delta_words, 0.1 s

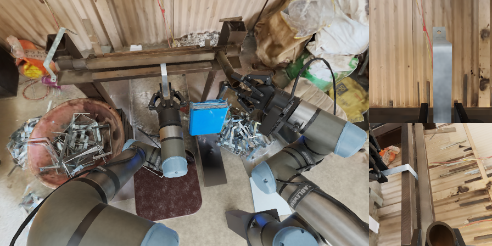R 172 453 298, -75 21 63, 4 -93 36, 32. L -36 598 359, -15 11 98, -99 0 -15, 29. Camera 1286, 6 94 34, 100 -6 0

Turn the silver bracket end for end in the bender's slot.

R left 1 down 12 near 3 tipaway 1 close 1 L right 0 tipaway 0 open 1
